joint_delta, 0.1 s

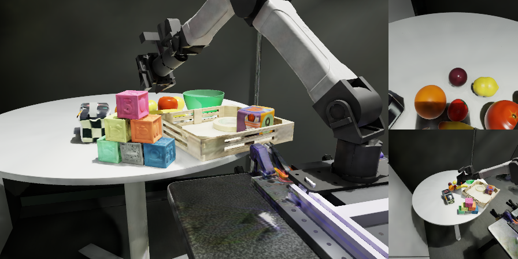R joints 22 140 107 4 -6 -2, 599 262 108, 77 43 -47, 48 -88 -2, 57. Camera -369 356 278, 93 -23 -29, -24 -97 0

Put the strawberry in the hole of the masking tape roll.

R496538518520499491501
